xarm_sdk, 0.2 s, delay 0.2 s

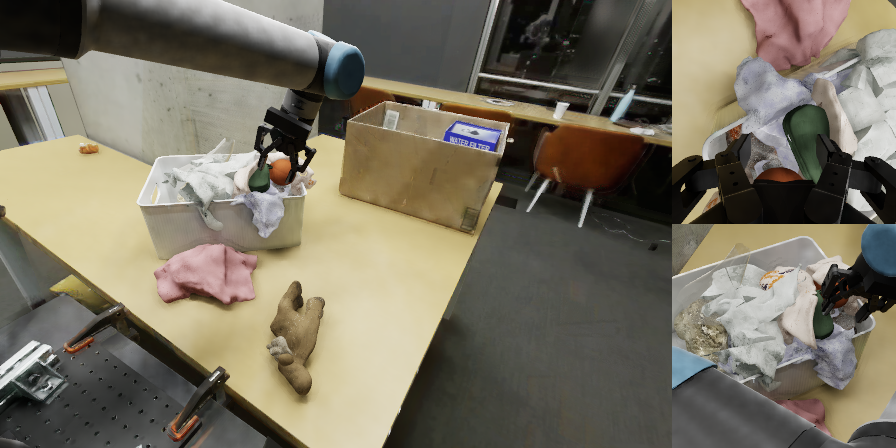R 648 67 222, -14 32 -94, -36 87 35, 59. Camera 94 -417 549, 73 41 -54, 53 -85 7
arm.set_servo_cartesian([648.1, 67.4, 221.6, 159.4, -0.2, -157.5])
arm.set_gripper_position(589)

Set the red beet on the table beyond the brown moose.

arm.set_servo_cartesian([636.3, 90.9, 204.8, 165.1, 0.0, -157.7])
arm.set_gripper_position(590)
